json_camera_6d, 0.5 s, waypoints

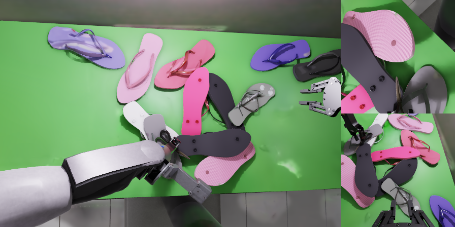R 335 -40 622, -68 -4 73, 17 -98 10, 21. L 4 109 781, 20 1 98, -61 78 12, 31. Camera 848, 15 -7 -99
{"right": {"position": [0.335, -0.040, 0.622], "rotation": [-0.714, -0.190, -0.674, 0.169, -0.981, 0.098], "gripper": 0.021}, "left": {"position": [0.004, 0.109, 0.781], "rotation": [0.763, 0.626, -0.163, -0.615, 0.780, 0.119], "gripper": 0.031}}

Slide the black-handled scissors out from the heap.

{"right": {"position": [0.335, -0.040, 0.622], "rotation": [-0.714, -0.189, -0.674, 0.168, -0.981, 0.097], "gripper": 0.022}, "left": {"position": [0.007, 0.109, 0.792], "rotation": [0.763, 0.625, -0.164, -0.613, 0.781, 0.121], "gripper": 0.032}}
